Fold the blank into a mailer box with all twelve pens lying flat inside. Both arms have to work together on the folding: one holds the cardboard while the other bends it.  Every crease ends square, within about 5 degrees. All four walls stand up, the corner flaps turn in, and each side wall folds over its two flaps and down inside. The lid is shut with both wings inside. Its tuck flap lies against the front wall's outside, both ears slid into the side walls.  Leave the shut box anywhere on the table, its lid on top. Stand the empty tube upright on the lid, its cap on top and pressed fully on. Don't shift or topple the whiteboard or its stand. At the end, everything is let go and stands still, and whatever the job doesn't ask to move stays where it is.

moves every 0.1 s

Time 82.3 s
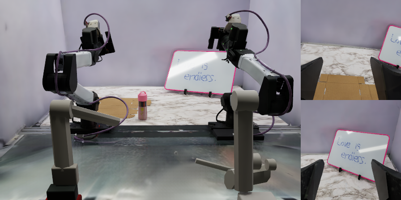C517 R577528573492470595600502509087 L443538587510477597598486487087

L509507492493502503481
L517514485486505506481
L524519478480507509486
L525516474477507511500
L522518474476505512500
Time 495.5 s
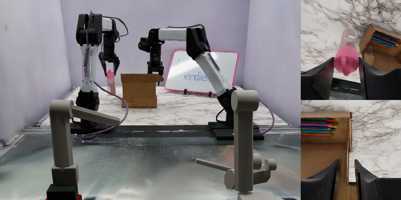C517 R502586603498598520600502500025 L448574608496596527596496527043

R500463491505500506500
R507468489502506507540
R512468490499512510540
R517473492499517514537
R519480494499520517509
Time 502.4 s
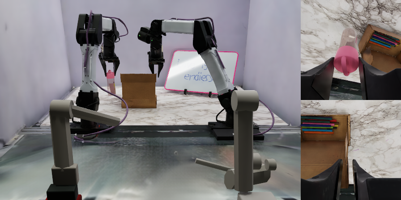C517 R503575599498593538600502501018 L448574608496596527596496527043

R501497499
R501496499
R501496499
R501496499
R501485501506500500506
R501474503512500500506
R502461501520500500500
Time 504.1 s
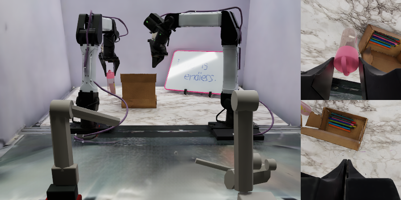C517 R500557580470571563594512532000 L448574608496596527596496527043

R473507483513483507500
R470516492515485505500
R468521500517486504500
R466523505519486504500
R467522509521487504500
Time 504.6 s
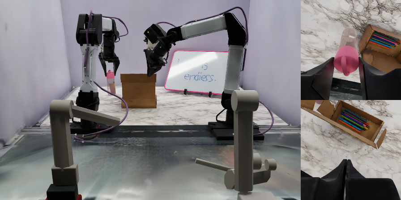C517 R493568573456563564585507552000 L448574608496596527596496527043

R468517513519490505500
R470513515516493505500
R472511516513496505500
R477513514510498503500
R483516512507499501500
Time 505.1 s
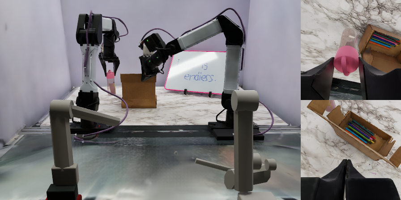C517 R487574575447552567580503560000 L448574608496596527596496527043

R486514512505500500500
R488513511504501500500
R490515511503501500500
R491515511
R493515512
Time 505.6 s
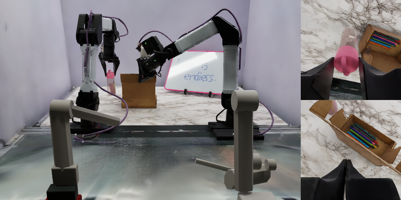C517 R483576576446550568579502561000 L448574608496596527596496527043

R493517510
R494515509
R496514508
R497512507
R498511507
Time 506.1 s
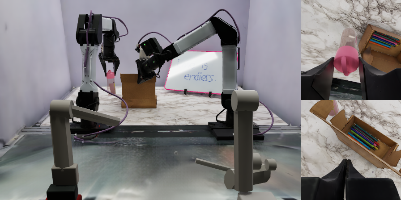C517 R482577577446549568579502562000 L448574608496596527596496527043

R498512507
R498512507
R499511506
R500507505
R501501503
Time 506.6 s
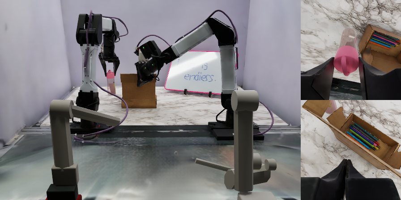C517 R482581578447550568579501561000 L448574608496596527596496527043

R500497502
R500498501
hold
hold
hold
R501503507
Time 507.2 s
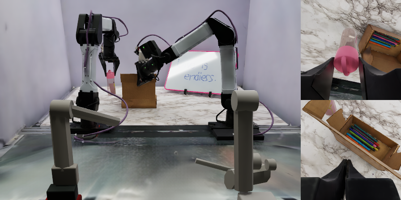C517 R482580579447549569579501561000 L448574608496596527596496527043

R502506514500501500500
R502506521
R500507523
R496506521494500499500
R492503520490502500500
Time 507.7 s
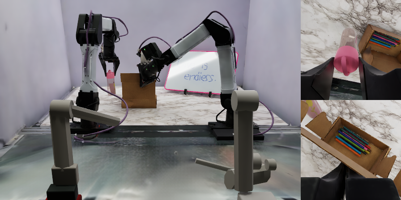C517 R484584587452551571583499556000 L448574608496596527596496527043

R489500519486503500500
R491500518483505500500
R495506513480505500500
R498512510478506499500
R499517507477506499500
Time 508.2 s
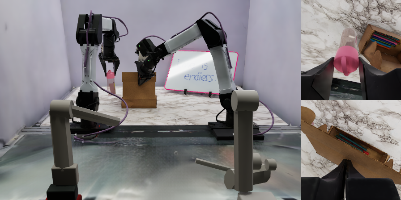C517 R482584598458561567587507549000 L448574608496596527596496527042

R499518505477506499500
R499519503476506500500
R500518502476506500500
R500517501476506501500
R500517500476506501500
